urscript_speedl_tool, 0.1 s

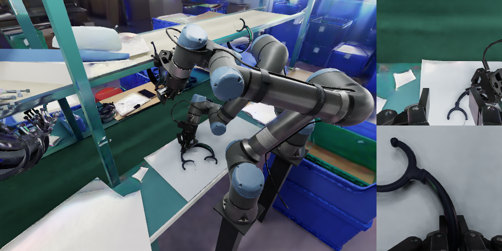R -25 818 792, -28 83 -47, -88 -2 48, 13. L -81 421 689, -32 88 36, 72 -3 70, 42. Camera 842, 0 63 78, 100 0 0

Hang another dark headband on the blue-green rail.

speedl(in_tool([0.051, 0.000, -0.079, 0.02, -0.01, 0.01]), a=5) # right
rq_move(254) # right
speedl(in_tool([0.000, 0.000, 0.000, 0.00, 0.00, 0.00]), a=5) # left
rq_move(134) # left
